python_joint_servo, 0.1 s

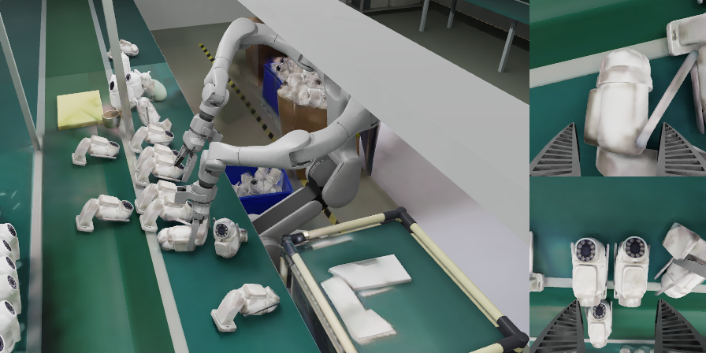R joints 32 -35 -126 -103 -25 16 51, 373 -100 208, 49 2 -87, -6 100 -1, 105. L joints 6 26 91 -63 -123 53 44, 397 107 53, 31 -5 -95, -23 -97 -3, 113. Base. Camera 613 1499 1268, -29 -77 -56, -94 35 0
right.servo_j([0.559, -0.616, -2.206, -1.798, -0.440, 0.287, 0.885])
right.gripper.move(0.105)
left.servo_j([0.111, 0.458, 1.580, -1.104, -2.147, 0.932, 0.760])
left.gripper.move(0.113)
base.move(0.000, 0.000, 0.000)

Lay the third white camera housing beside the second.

right.servo_j([0.606, -0.695, -2.198, -1.867, -0.450, 0.322, 0.895])
left.servo_j([0.114, 0.454, 1.581, -1.098, -2.143, 0.930, 0.755])
left.gripper.move(0.111)
